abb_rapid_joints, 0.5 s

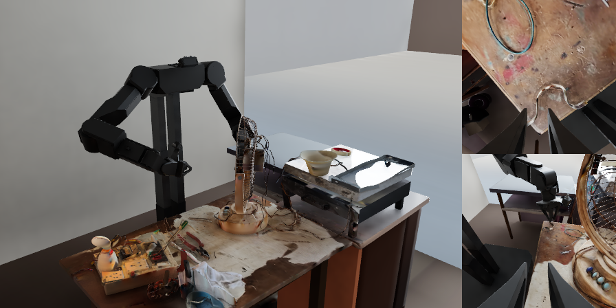R joints -41 56 61 -85 -23 69 -24, 327 -187 223, -18 92 -34, 98 19 0, 24. L joints 8 -29 -39 99 28 -1 -69, 330 150 43, 24 -19 -95, -63 -78 0, 23. Camera 1717 -1164 904, -70 62 -34, 66 75 0
T_ROB_R: MoveAbsJ [-41.3,55.8,60.6,-85.4,-23.5,68.6,-23.7], vmax, fine, tool0;
T_ROB_R: g_MoveTo 23.5;
T_ROB_L: MoveAbsJ [7.8,-29.1,-39.0,99.0,27.5,-0.9,-68.6], vmax, fine, tool0;
T_ROB_L: g_MoveTo 23.1;

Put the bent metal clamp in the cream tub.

T_ROB_R: g_MoveTo 23.8;
T_ROB_L: MoveAbsJ [9.0,-29.0,-39.7,97.2,27.8,-3.2,-67.6], vmax, fine, tool0;
T_ROB_L: g_MoveTo 24.3;
